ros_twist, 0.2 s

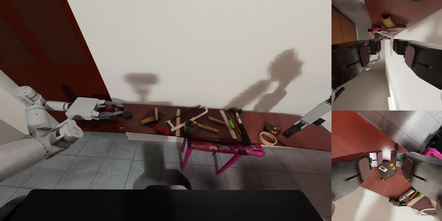R 441 -766 53, 0 0 -100, -41 91 0, 36. L 562 291 134, 8 -98 -20, 100 8 4, 48. Base. Camera 59 0 633, 71 0 -70, 0 -100 0

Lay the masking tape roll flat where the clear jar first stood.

right_twist: {linear: {x: -0.001, y: 0.007, z: -0.062}, angular: {x: 0.01, y: 0.00, z: 0.00}}
right_gripper: {position: 0.035}
left_twist: {linear: {x: 0.000, y: 0.000, z: 0.000}, angular: {x: 0.00, y: 0.00, z: 0.00}}
left_gripper: {position: 0.043}
cmd_vel: {linear: {x: 0.000, y: 0.000}, angular: {z: 0.00}}
